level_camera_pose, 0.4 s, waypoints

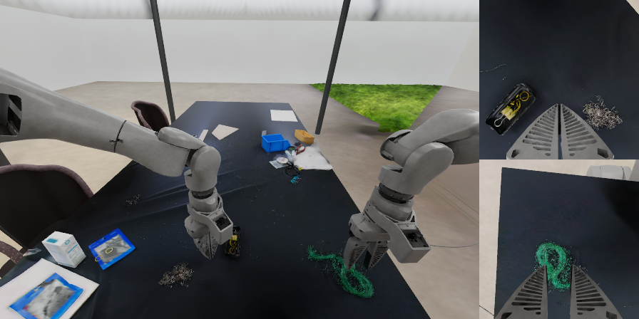R 323 500 312, 0 100 0, -100 0 -4, 44. L -87 542 368, 0 100 0, -76 0 -66, 1. Base. Camera 589, 0 50 87, 100 -1 0
R581625328500600500400500496044 L478635342500600500424500434001 B500500500

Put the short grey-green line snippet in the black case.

R581625328500600500400500496045 L491632356500600500413500450000
